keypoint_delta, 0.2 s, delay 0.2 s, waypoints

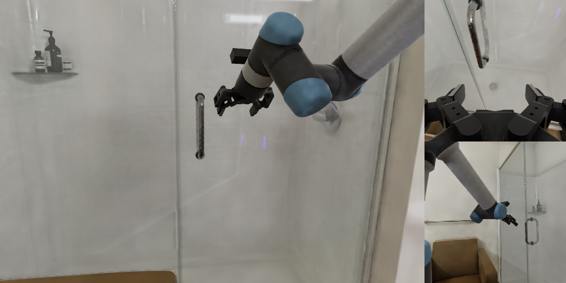R 68 106 786, -22 65 72, 96 3 27, 85. Camera 444, 1 23 97, 100 -2 0

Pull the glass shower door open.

R450560547482443528478437540
